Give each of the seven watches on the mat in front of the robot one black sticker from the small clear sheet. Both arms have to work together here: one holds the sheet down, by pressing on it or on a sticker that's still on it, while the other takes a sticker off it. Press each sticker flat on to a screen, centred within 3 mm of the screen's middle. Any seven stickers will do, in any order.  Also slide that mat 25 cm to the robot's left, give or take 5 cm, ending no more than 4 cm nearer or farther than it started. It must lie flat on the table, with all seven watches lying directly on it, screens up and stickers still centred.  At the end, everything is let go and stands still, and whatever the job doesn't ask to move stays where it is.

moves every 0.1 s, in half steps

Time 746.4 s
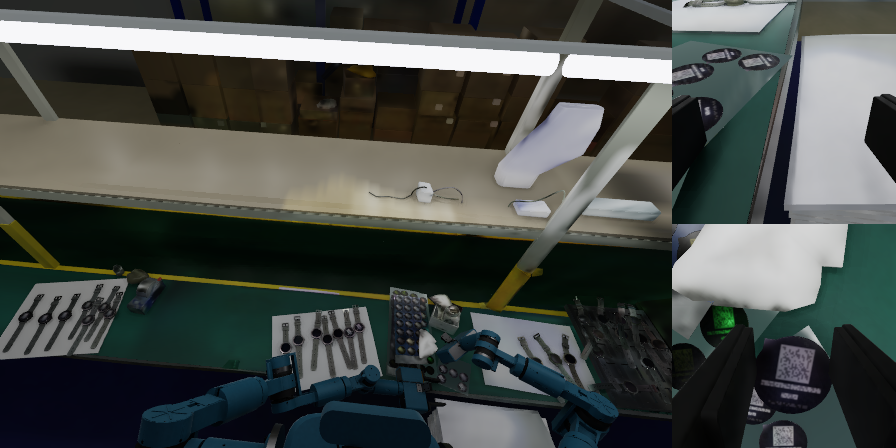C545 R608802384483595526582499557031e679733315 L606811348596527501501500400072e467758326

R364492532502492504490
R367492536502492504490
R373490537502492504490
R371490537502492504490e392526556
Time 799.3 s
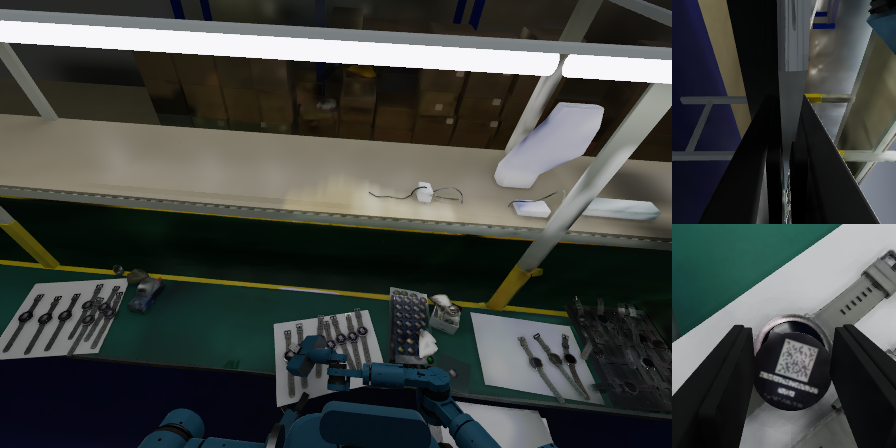C545 R464804378442575533549500587032e580745333 L482814346546500589500400500002e398776234

R489504507
R489506507
R489504507e485480507
R492508503e491482509
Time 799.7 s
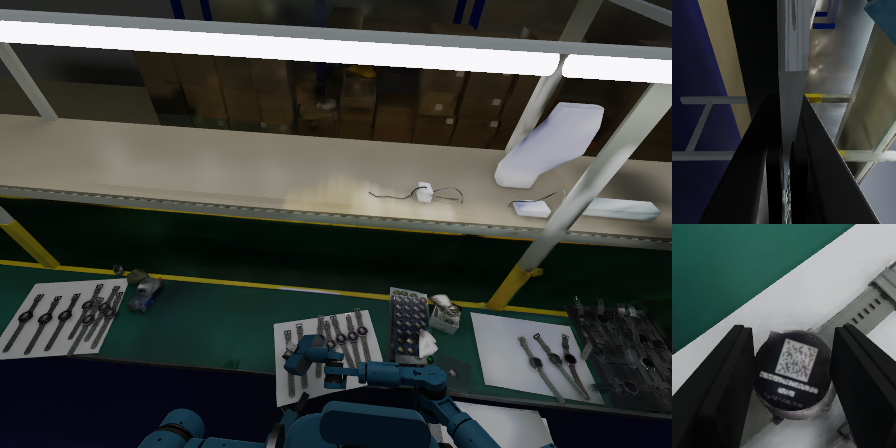C545 R461805380442575533549500587032e578743333 L482814346546500589500400500002e398776234

R498514502
R500516500
R500516500
R500514500
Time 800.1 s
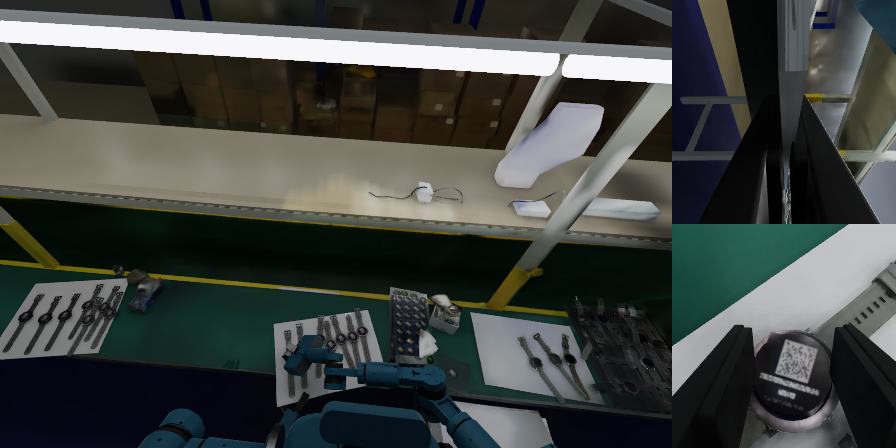C545 R461808380442574533549499587032e577742333 L482814346546500589500400500002e398776234

R502512500
R500506500500500500514
R500502500500500500508
hold
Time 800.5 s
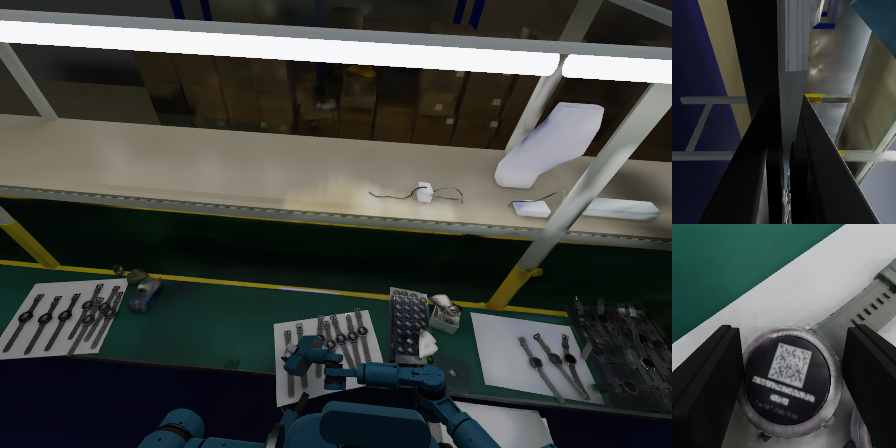C545 R461809380442574533549499587042e577742333 L482814346546500589500400500002e398776234

hold
hold
hold
hold
R500488498
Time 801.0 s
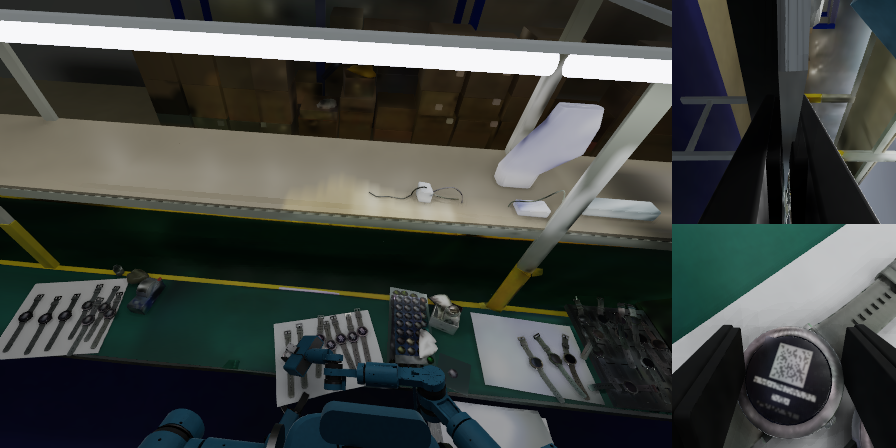C545 R461809380442574533549499587041e577742333 L482814346546500589500400500002e398776234

R500474498
R500470500
R500470502
R500482500
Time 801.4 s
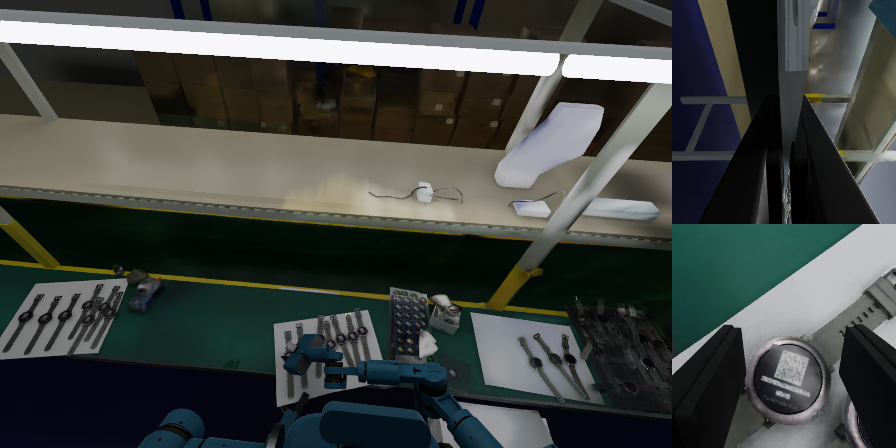C545 R461804379442575533548499587040e578740335 L482814346546500589500400500002e398776234

R500496502
hold
hold
R512488501 L500498500
R524478504 L500494500
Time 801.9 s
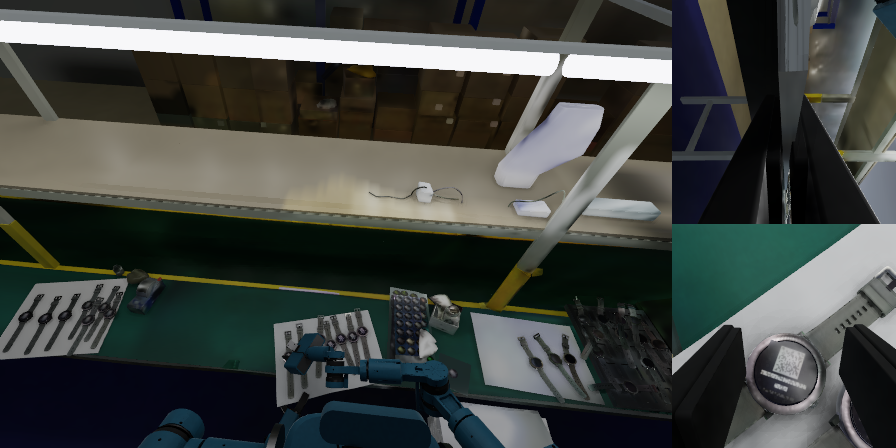C545 R463802379442575533548499587040e581740336 L482814346546500589500400500002e398776234

R562482515498506498500 L492496501
R592486520496510496500 L484498501
R619494524495510494500e593530508 L472500504
R633498526493512493500e600538499 L462500507500498500498
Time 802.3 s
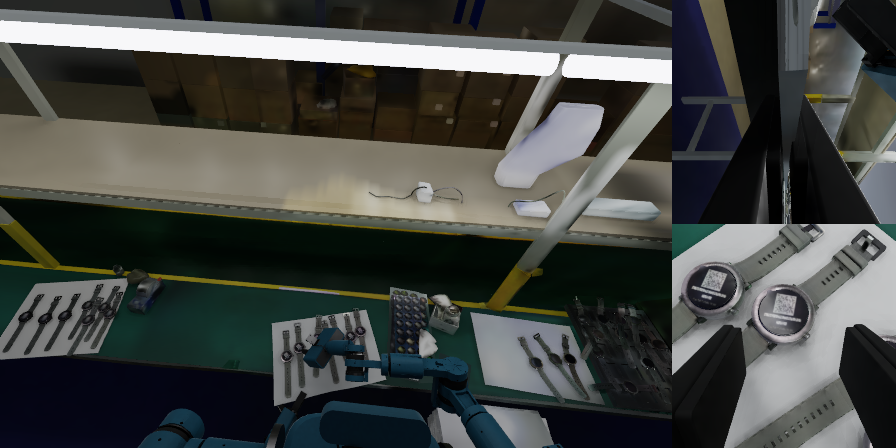C545 R484799384448578534554500584040e597742340 L478814347546500589500400500002e395775235

R635502526492514495500 L459500508
R637500528493514495500 L457500508
R641502528493514493500 L455500508
R637500528493514493500e593520482 L455500508500498500498
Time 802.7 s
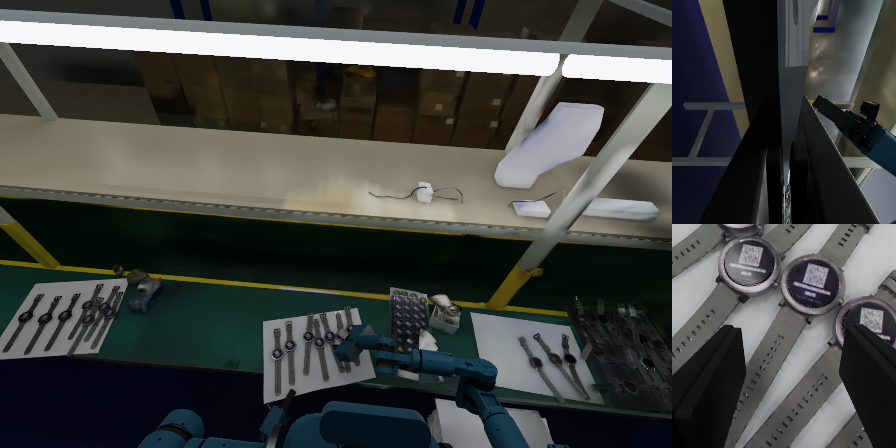C545 R514799389455582535563501578040e619745339 L469814348545500589500400500002e388773236

R637500526493514495500e586522474 L455500508
R634500522493514495500 L455500508
R638502520493514493500 L455500508
R638502514493514493500 L455498508
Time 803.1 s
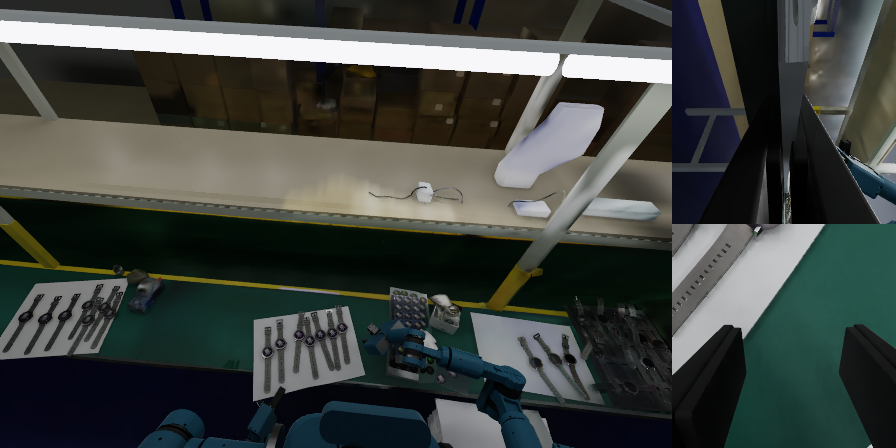C545 R544799393463586534571502571040e639746334 L459814350544500590500400500002e381771237

R641502502493514493500 L455500508500498500498
R640504492493514495500e590506454 L455500508
R636506476493514495500e587510444 L455500508e460486520
R631508460493514495500 L455500508e458486522
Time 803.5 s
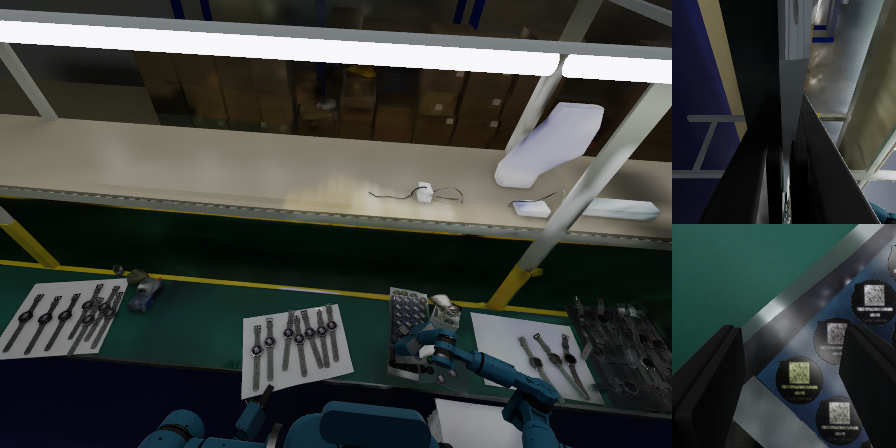C545 R573799390471589534577502563040e658746325 L448814352543500590500400500002e374768239

R632510452493512493500 L457500508500498500498
R632512448493512493500 L457500508
R630512446493514493500 L455500508
R627514443493514493500 L455500508
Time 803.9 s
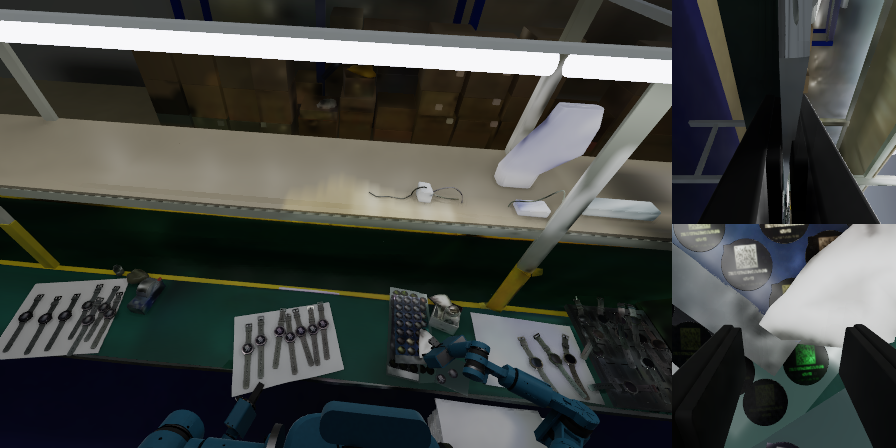C545 R601802378479592532583500555040e676744310 L439814354542500591500400500002e368765242

R612514446495512494500 L455500508
R598514451495510494500 L455500508
R569518466496506496500 L455500508500498500498
R544522478498504498500 L457500508
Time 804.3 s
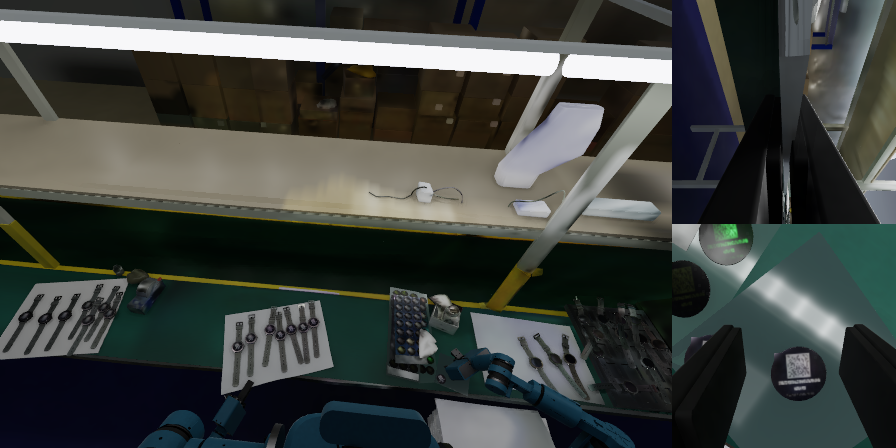C545 R619805369483594530587499550040e687741297 L429814356541500591500400500002e362762244

R521528488 L457500508e466480523
R508532495 L455500508e464480525
R502524498 L459498508
R500514498 L462500507500498500498
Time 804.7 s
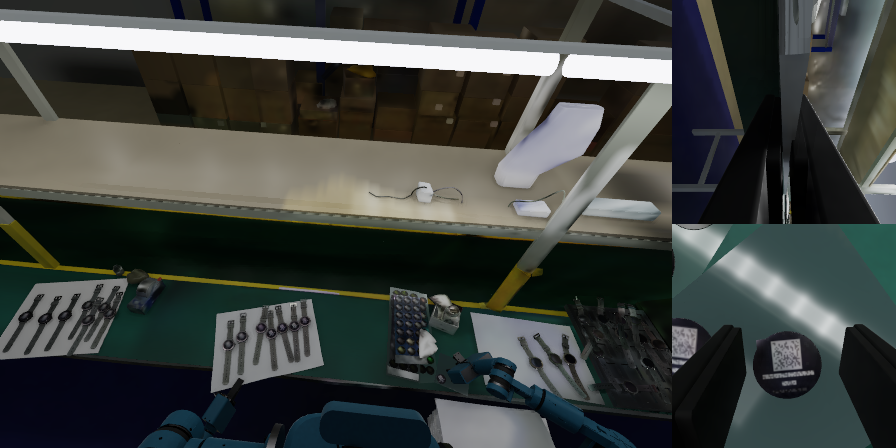C545 R621810368484594530587499549040e688742293 L419814357541500591500400500002e356759248

R500506498 L470500507
L478500504
L490500501
hold
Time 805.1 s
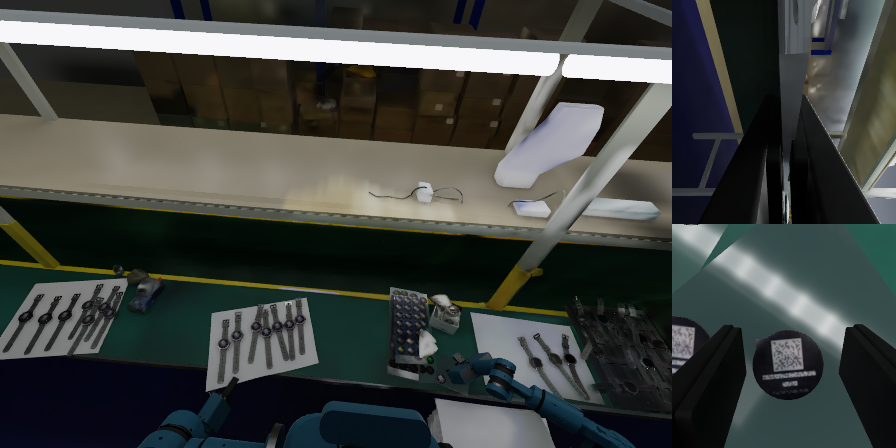C545 R621810368484594530587499549040e688742293 L415814358540500592500400500002e354758248

hold
hold
R498508498 L500502500
R498518498 L500504500
R500516498 L500502500500500500524
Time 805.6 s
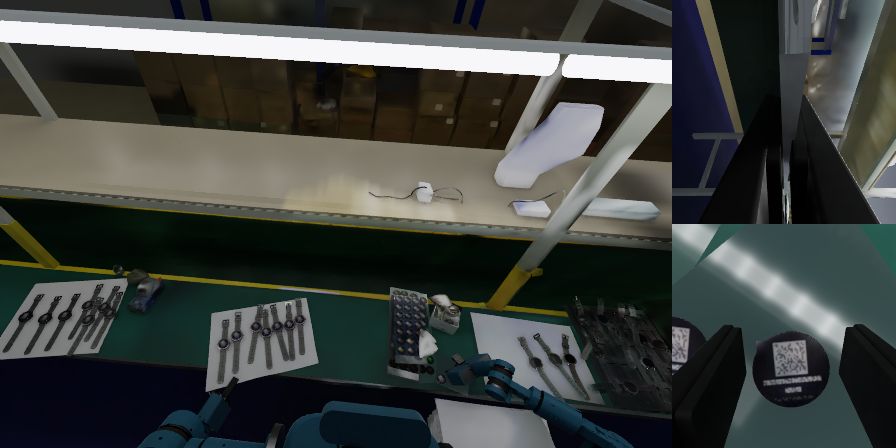C545 R621812368484594530587499549040e687743293 L415814358540500592500400500007e354758248

R500512498 L500502500500500500524
R500506500500502500483 L497502484500500500514
R500502500500502500483 L491500469
R500498500500500500492e505486510 L487502447
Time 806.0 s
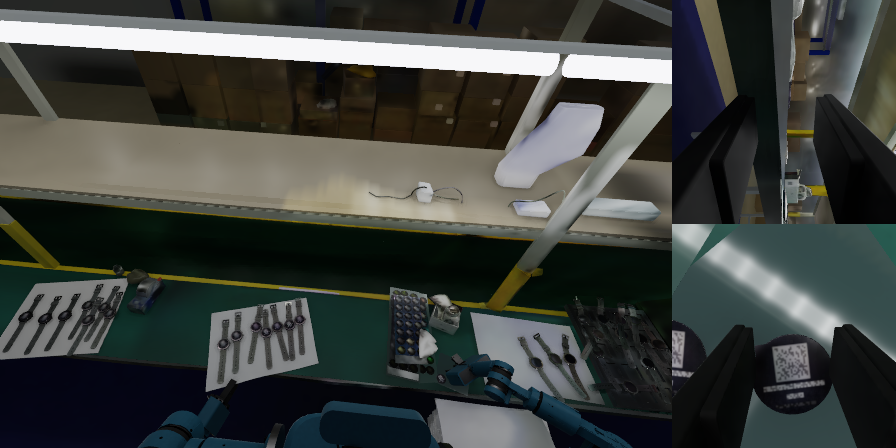C545 R621813368484594531587499549032e687743292 L414814353540499592499400499025e354756246

R500492502500500500493e507482511 L484502429
R502490502500500500493 L485504441
R500490502 L488504459
R507494511 L494502478e492490499
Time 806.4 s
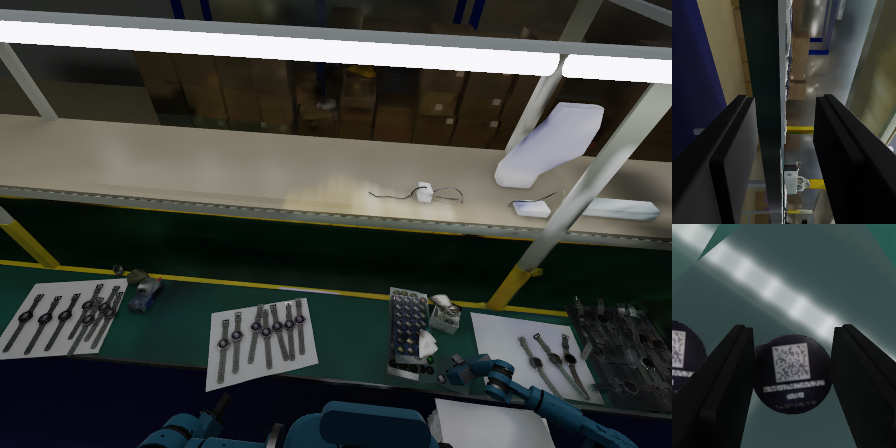C545 R621812368484594530587499549032e688741294 L411814343540499592499400500025e353752241

R514498521 L499502494e493496507
R521500532
R526500542
R528498546e502474526
